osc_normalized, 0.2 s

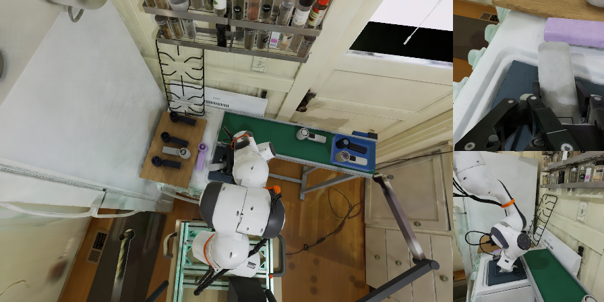R 391 64 63, -12 73 -67, 99 15 -1, 39. Camera 132 -7 1152, 31 3 -95, 6 -100 -1

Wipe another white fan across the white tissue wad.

[0.101, -0.018, -0.002, 0.022, 0.003, 0.003, 1.00]
